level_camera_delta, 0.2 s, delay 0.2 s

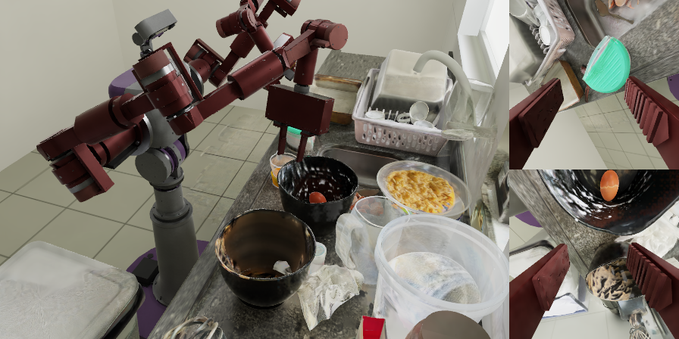R 91 552 881, -13 97 -21, 76 -4 -64, 50. L 121 537 1276, 46 82 33, -66 57 -48, 54. Camera 975, 0 56 83, 100 0 0

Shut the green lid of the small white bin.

done
